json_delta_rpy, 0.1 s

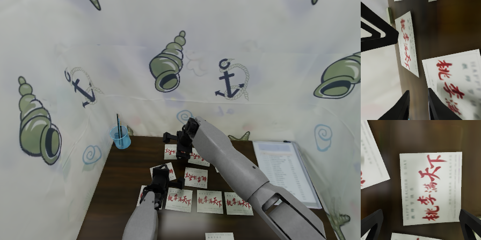R 628 68 49, 6 32 -95, 100 -4 6, 89. L 539 136 36, 85 -14 -50, -49 8 -87, 21. Base. Camera 160 60 808, 66 0 -75, 1 -100 0

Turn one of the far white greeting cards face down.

{"right": {"position": {"x": 2.8, "y": 3.0, "z": 0.0}, "rotation": {"roll": -1.3, "pitch": -0.3, "yaw": 0.3}, "grip": 1.00}, "left": {"grip": 0.24}}
